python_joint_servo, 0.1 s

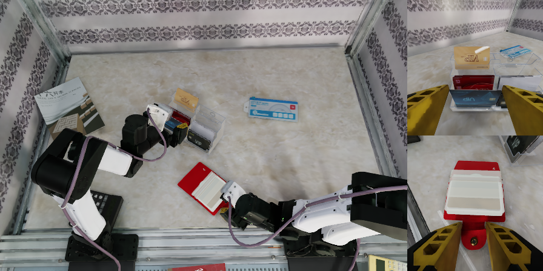R joints 75 76 9 20 16 18, 118 -59 16, 45 56 -69, 78 -63 0, 37. L joints -23 102 29 52 13 4, 381 111 89, 76 -54 -35, -58 -81 0, 84. Camera -159 -12 942, 49 2 -87, -1 -100 -4
right.servo_j([1.311, 1.326, 0.157, 0.355, 0.282, 0.306])
right.gripper.move(0.037)
left.servo_j([-0.393, 1.780, 0.509, 0.914, 0.222, 0.076])
left.gripper.move(0.084)

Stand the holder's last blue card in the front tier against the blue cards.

right.gripper.move(0.029)
left.servo_j([-0.398, 1.822, 0.502, 0.972, 0.192, 0.068])
left.gripper.move(0.080)
